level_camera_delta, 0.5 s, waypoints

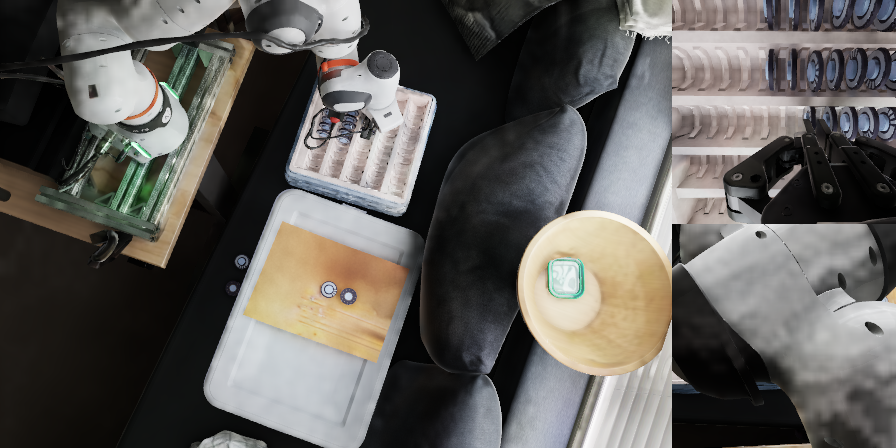R 90 1412 581, -2 100 0, 30 1 95, 11. Camera 1200, 0 98 22, 100 0 0

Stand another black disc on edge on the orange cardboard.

R492446459506522494501
